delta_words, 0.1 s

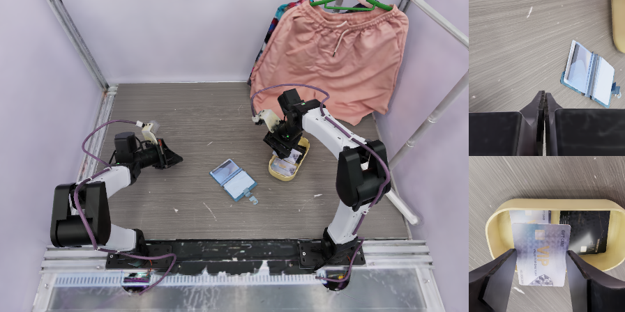R 159 853 513, -27 95 17, 51 -1 86, 53. L -209 863 490, 68 44 59, 71 -59 -38, 0. Camera 949, -1 87 50, 100 2 0

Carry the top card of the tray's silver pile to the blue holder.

R left 17 up 2 near 12 tipnear 2 cw 14 close 3 L right 0 tipaway 0
